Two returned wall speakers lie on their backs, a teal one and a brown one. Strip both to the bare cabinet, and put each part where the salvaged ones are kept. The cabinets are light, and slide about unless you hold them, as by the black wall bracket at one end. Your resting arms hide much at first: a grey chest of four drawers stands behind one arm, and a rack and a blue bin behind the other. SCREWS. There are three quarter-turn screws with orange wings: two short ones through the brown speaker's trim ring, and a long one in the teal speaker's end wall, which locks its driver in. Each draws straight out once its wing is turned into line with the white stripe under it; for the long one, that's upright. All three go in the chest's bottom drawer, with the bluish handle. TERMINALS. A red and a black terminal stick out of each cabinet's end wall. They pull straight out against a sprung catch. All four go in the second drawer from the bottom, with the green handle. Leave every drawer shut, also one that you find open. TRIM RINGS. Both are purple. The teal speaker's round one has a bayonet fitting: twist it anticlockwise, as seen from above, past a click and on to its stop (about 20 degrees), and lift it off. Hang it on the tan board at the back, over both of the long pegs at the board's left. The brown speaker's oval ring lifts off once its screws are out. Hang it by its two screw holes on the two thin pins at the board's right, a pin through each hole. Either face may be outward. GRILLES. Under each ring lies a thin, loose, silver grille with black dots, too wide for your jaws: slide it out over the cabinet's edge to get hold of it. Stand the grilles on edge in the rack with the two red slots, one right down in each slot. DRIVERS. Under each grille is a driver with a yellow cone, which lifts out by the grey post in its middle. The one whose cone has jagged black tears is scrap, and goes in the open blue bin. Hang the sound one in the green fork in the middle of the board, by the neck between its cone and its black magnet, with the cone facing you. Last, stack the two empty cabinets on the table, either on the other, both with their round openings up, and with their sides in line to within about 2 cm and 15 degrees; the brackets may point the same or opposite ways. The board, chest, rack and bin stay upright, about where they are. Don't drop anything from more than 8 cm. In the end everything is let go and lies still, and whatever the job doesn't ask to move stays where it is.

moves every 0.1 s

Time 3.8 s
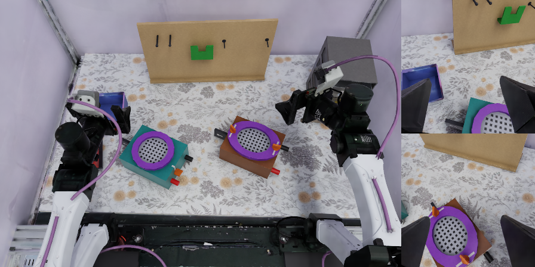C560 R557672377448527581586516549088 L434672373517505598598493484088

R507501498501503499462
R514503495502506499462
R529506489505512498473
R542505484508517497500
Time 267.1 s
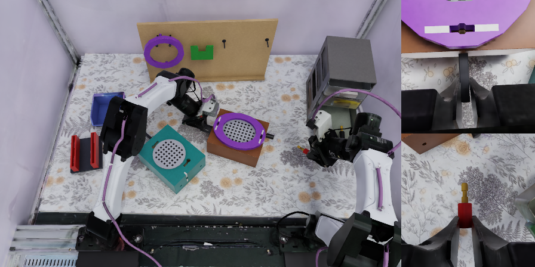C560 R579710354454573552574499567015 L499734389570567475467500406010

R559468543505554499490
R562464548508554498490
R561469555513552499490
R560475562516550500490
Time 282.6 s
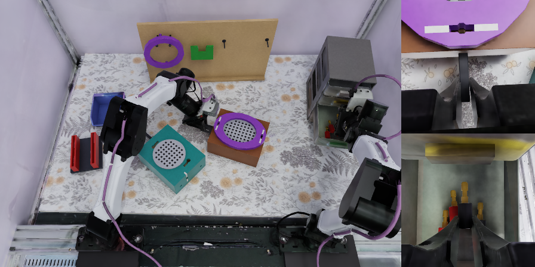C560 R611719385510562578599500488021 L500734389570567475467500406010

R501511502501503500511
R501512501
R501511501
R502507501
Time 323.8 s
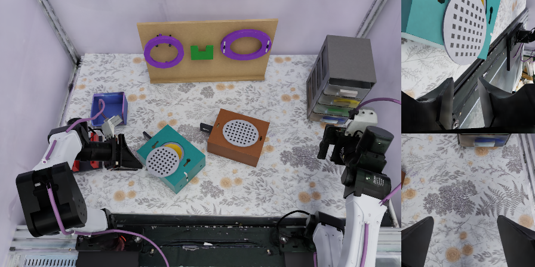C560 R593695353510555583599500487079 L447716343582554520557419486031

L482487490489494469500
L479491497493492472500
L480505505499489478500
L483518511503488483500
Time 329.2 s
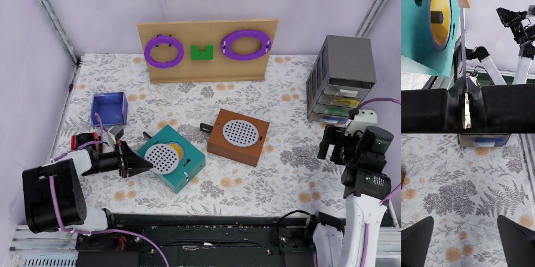C560 R593695353510555583599500487079 L458714345593520531519402507003

L498498504499499504498
L497499505501499504498
L497499505501499504498
L498499504501499504498
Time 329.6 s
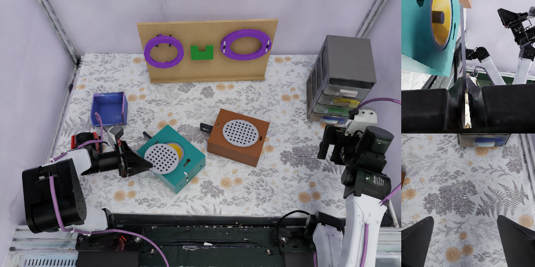C560 R593695353510555583599500487079 L457714345593522531521402508003

L499499503
hold
hold
hold
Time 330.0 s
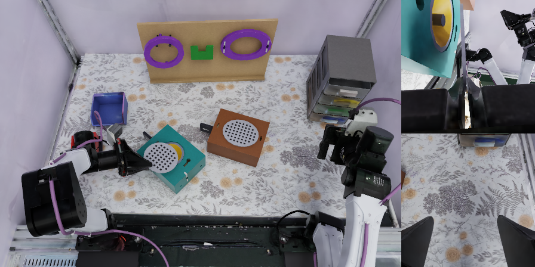C560 R593695353510555583599500487079 L457714346592524532523403507003

hold
hold
L495499500498500504498
L489498499497500510498
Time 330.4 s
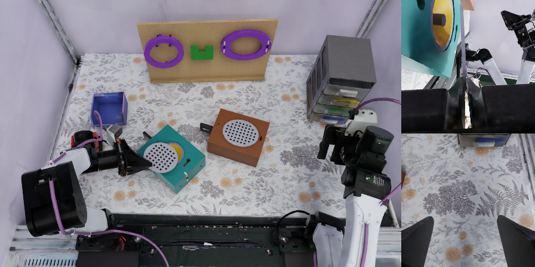C560 R593695353510555583599500487079 L456713346591526531524403508003

L477491504498499520498
L467488506499497528498
L457483509500496536498
L451481510501495540498
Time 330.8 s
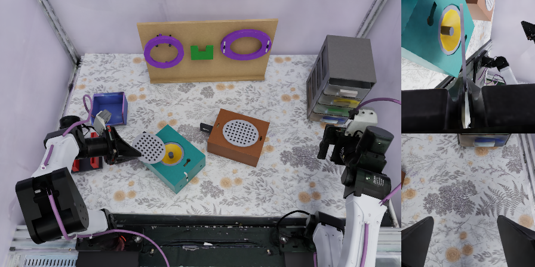C560 R593695353510555583599500487079 L447706352580547537549413506003

L446485510499495543498
L442491510498494544498
L438499508497493545498
L434503508497492545498
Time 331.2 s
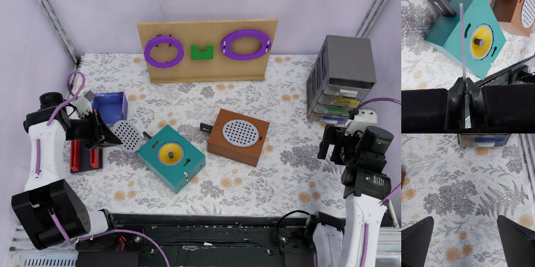C560 R593695353510555583599500487079 L431700358552573543579439507003

L431508508496491546498
L428510509497491546498
L431512509497492543498
L435512511498493540498
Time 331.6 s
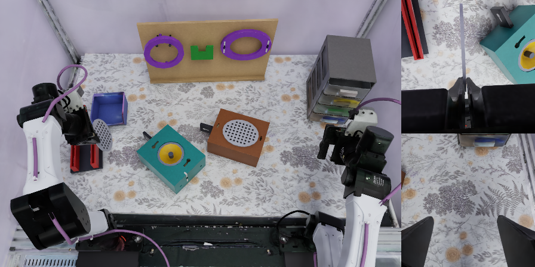C560 R593695353510555583599500487079 L414701360517588544595474517003

L447516513500495532498
L459520515501497525498
L473525511500498516498
L484530505498499510498
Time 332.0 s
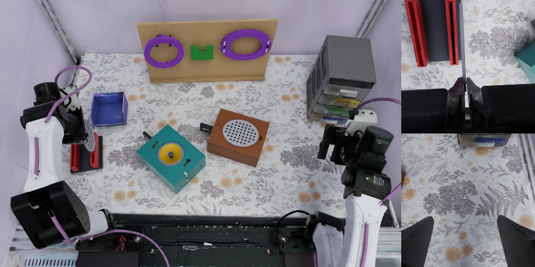C560 R593695353510555583599500487079 L405705361497590543598494521003

L490523504499500507498
L492515505500501505498
L493509506501501504498
L493507506501501504498
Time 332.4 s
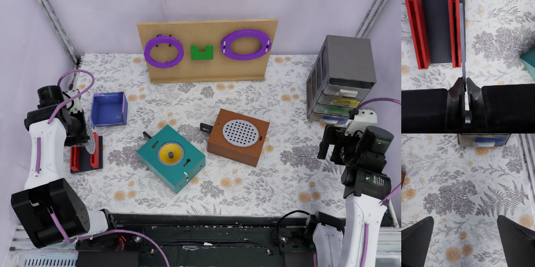C560 R593695353510555583599500487079 L404708362495590543598495521003

L494507504500501504498
L494508503500501504498
L495507502499501503498
L497506502
